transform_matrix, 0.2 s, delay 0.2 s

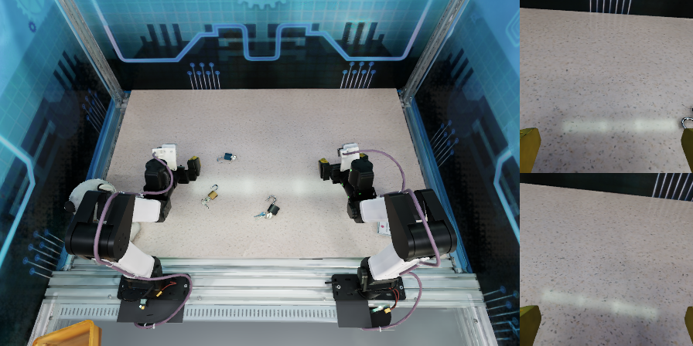R 385 -256 86, 92 10 -37, 14 -99 8, 93. L 385 266 84, 92 -9 -39, -6 -99 9, 93. Camera -177 -7 949, 51 1 -86, 0 -100 -1
right matrix: 0.360 0.137 0.923 0.385 0.121 -0.988 0.100 -0.256 0.925 0.076 -0.372 0.086; gripper: 0.093
left matrix: 0.394 -0.061 0.917 0.385 0.061 -0.994 -0.092 0.266 0.917 0.093 -0.388 0.084; gripper: 0.093

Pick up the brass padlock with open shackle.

right matrix: 0.308 0.336 0.890 0.373 0.407 -0.892 0.196 -0.229 0.860 0.302 -0.412 0.090; gripper: 0.035
left matrix: 0.503 -0.129 0.855 0.365 -0.057 -0.992 -0.116 0.256 0.862 0.010 -0.506 0.081; gripper: 0.046
